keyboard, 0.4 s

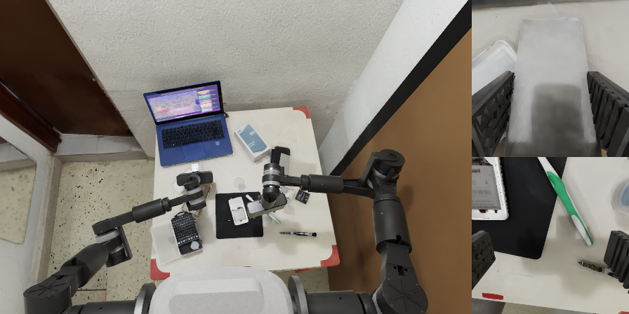R 116 1255 296, 0 100 0, 96 0 28, 80. L -171 1333 484, -5 89 45, 99 0 10, 46. Camera 1358, 0 92 40, 100 0 0

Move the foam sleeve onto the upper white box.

L> d4 r29 w4 e1 x12
